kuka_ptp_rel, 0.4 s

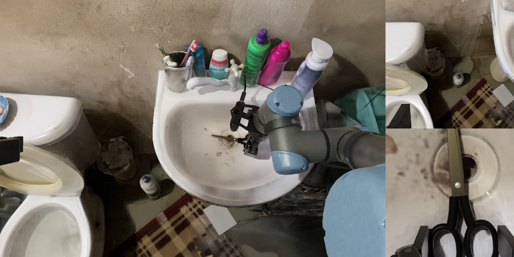R joints 96 -46 106 -153 -83 -69, 586 -79 -118, 5 12 -99, 96 -27 1, 60. L joints 71 -126 113 -103 -82 -16, 373 358 410, 45 -1 -89, -3 -100 -1, 88. Camera 242 67 784, 39 4 -92, 4 -100 -2

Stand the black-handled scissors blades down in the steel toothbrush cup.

R: PTP_REL {A1 1.18, A2 -5.70, A3 1.72, A4 1.03, A5 -1.95, A6 -6.26}
R: GRIP(19.4)
